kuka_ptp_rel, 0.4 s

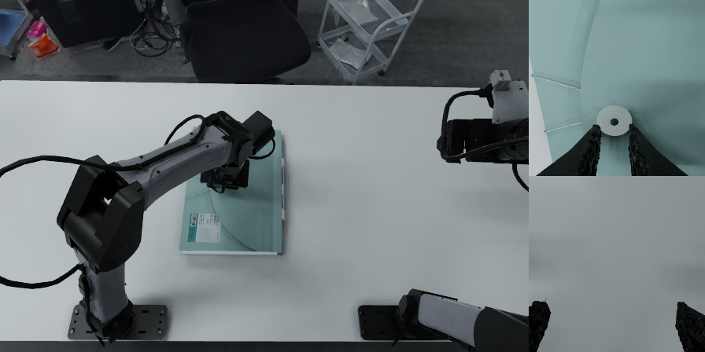R joints -13 77 99 -84 -5 -11, 274 -353 310, 47 0 -88, -1 -100 0, 94. L joints -41 114 89 -67 -15 -39, 306 104 74, 14 22 -97, -3 -97 -22, 23. Camera -33 15 809, 44 -2 -90, 0 -100 2

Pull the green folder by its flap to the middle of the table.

L: PTP_REL {A1 -3.00, A2 5.96, A3 10.60, A4 -10.27, A5 -4.09, A6 -3.84}
L: GRIP(0.0)
